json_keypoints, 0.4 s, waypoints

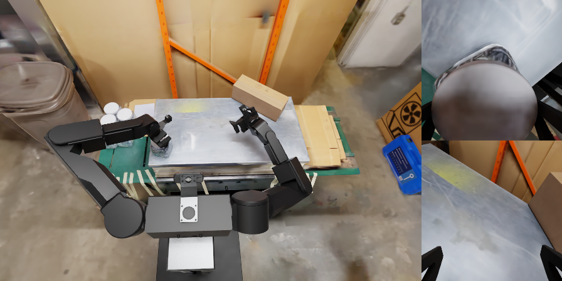R 538 -238 291, 76 46 -47, 59 -79 19, 99. L 415 163 276, 9 -11 -99, -70 -72 1, 91. Camera -185 -48 1254, 52 -3 -86, -4 -100 2
{"right": {"points": [446.9, -292.2, 346.9, 502.9, -190.8, 279.6, 573.1, -284.3, 302.5]}, "left": {"points": [404.0, 176.5, 394.4, 376.5, 123.7, 276.4, 453.8, 202.9, 274.9]}}

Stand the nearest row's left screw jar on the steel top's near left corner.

{"right": {"points": [447.1, -292.0, 346.5, 502.3, -189.9, 279.1, 573.5, -283.7, 302.3]}, "left": {"points": [403.1, 171.4, 391.5, 382.8, 123.2, 273.5, 450.5, 189.8, 272.9]}}
